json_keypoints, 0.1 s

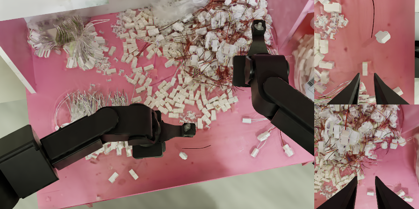R 525 -207 113, 37 2 -93, 2 -100 -1, 29. L 368 2 43, 1 -21 -98, -100 -7 0, 22. Camera 117 -10 1053, 33 1 -95, 3 -100 0
{"right": {"points": [481.6, -209.1, 224.5, 524.9, -182.4, 113.0, 526.0, -231.7, 112.6]}, "left": {"points": [366.1, 27.2, 160.5, 346.5, 0.4, 43.3, 388.7, 3.2, 43.2]}}

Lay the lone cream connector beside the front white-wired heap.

{"right": {"points": [481.5, -209.3, 224.8, 524.9, -182.5, 113.4, 526.1, -232.2, 112.9]}, "left": {"points": [366.5, 26.9, 155.5, 346.2, 0.0, 38.3, 389.8, 2.8, 38.2]}}
